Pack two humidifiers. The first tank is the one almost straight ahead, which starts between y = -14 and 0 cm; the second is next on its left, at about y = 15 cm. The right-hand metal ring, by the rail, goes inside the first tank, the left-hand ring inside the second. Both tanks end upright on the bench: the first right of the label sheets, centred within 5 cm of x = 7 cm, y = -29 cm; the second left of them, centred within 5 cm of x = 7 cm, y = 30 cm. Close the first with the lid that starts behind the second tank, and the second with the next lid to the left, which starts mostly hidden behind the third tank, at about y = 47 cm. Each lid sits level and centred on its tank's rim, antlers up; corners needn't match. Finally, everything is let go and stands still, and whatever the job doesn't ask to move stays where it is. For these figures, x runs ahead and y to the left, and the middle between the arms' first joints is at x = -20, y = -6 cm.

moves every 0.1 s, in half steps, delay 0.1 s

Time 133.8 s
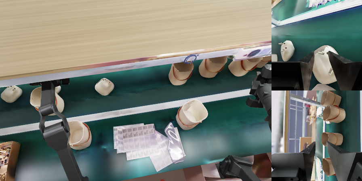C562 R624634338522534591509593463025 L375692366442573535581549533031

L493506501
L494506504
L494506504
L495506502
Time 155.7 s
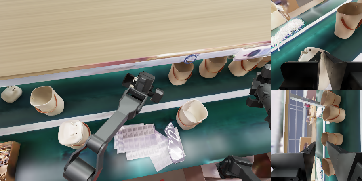C562 R624634338522534591509593463025 L512667349520560577589522459005

hold
L525496487500506500495
L583482452497518501495
L646464403495530502495
L682450359493538501495
L674448336493538501495
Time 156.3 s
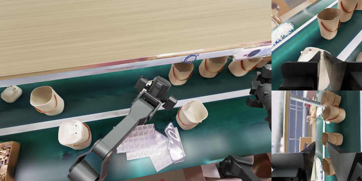C562 R624634338522534591509593463025 L533663335531563572581522446005

L637454347494534504495
L581470393497522503495
L531486457497508501495
L505498493
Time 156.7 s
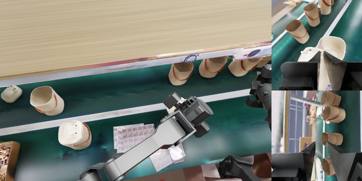C562 R624634338522534591509593463025 L557655310543566562568521430005

hold
hold
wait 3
L510500502
L534500507
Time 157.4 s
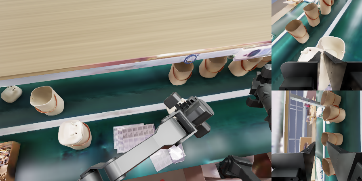C562 R624634338522534591509593463025 L557655310543566562569521430005

L563502509500502500495
L583506508
L586510507501502498495
L572512504
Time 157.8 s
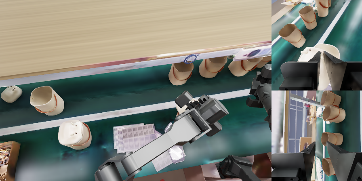C562 R624634338522534591509593463025 L570656311544566562568521430005

L546512499
L517506501
L504500502
hold
